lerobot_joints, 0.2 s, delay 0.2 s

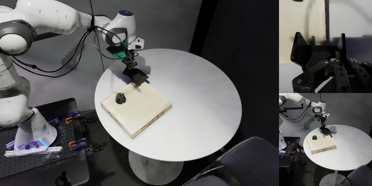R joints -9 9 22 -113 -3 122 -4, 574 121 132, -1 0 -100, -32 95 1, 6. Camera 341 -648 837, 24 61 -75, 93 -36 0
{"j1.pos": -8.8, "j2.pos": 9.1, "j3.pos": 21.5, "j4.pos": -113.5, "j5.pos": -3.2, "j6.pos": 122.5, "j7.pos": -4.1, "grip.pos": 7}

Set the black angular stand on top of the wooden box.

{"j1.pos": -12.4, "j2.pos": 5.5, "j3.pos": 18.4, "j4.pos": -116.0, "j5.pos": -1.6, "j6.pos": 121.8, "j7.pos": -8.6, "grip.pos": 0}
